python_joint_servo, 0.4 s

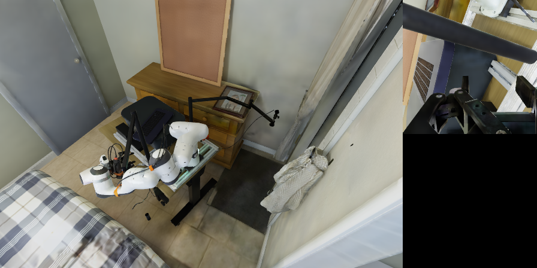R joints -54 80 -75 -99 21 71 7, -244 -321 179, -3 93 -36, 36 -33 -87, 62. Camera 652 -603 1281, -46 51 -73, 74 67 0
arm.servo_j([-0.938, 1.389, -1.301, -1.726, 0.372, 1.237, 0.125])
arm.gripper.move(0.062)

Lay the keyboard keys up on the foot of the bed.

arm.servo_j([-1.122, 1.471, -1.310, -1.558, 0.255, 1.251, 0.246])
arm.gripper.move(0.063)
